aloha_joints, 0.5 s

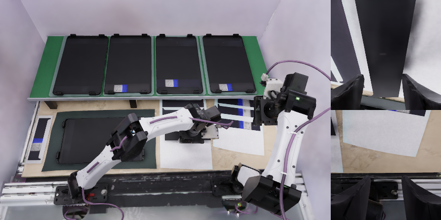R joints -26 61 74 -79 -11 -23, 179 -370 224, 43 -1 -90, -2 -100 0, 41. L joints -67 138 120 -65 -11 26, 226 -105 31, 21 -3 -98, -98 4 -21, 50. Camera -180 19 963, 49 -6 -87, -6 -100 3
[-1.172, 2.415, 2.095, -1.133, -0.199, 0.460, 0.56, -0.459, 1.064, 1.284, -1.374, -0.190, -0.393, 0.45]

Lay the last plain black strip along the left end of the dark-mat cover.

[-1.080, 2.536, 2.401, -1.433, -0.011, 0.540, 0.43, -0.459, 1.064, 1.284, -1.374, -0.190, -0.393, 0.45]
